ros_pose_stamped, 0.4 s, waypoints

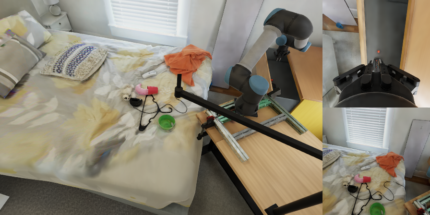R 679 -367 98, 2 -14 -99, -6 -99 14, 15. Camera -867 418 1056, 62 13 -77, 20 -98 0
pose: {position: {x: 0.6793, y: -0.3670, z: 0.0983}, orientation: {x: 0.997, y: -0.029, z: 0.012, w: 0.072}}
gripper: {position: 0.0147}

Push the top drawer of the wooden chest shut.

pose: {position: {x: 0.6821, y: -0.3244, z: 0.0849}, orientation: {x: 0.981, y: -0.030, z: 0.006, w: 0.190}}
gripper: {position: 0.0090}
